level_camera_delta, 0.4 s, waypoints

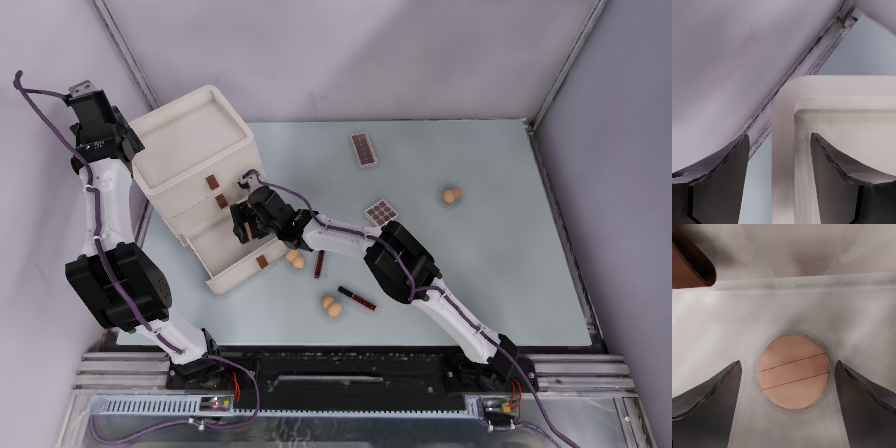R -251 904 544, -68 51 53, 71 29 64, 68. L -503 677 609, -52 51 68, 79 -1 61, 45. Camera 949, -2 86 51, 100 2 0

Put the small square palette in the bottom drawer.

R503433499500500499501 L500500500500500500499
